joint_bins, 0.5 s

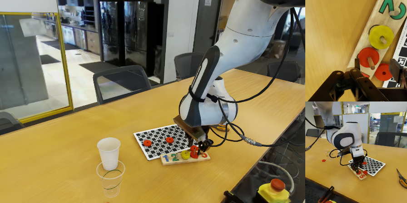R joints -11 20 -10 -147 15 174 67, 422 -201 46, 10 -6 -99, 97 -21 11, 52. Camera 105 450 593, 60 -68 -42, -74 -68 4

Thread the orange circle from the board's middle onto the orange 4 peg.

140 134 120 162 117 95 143 150
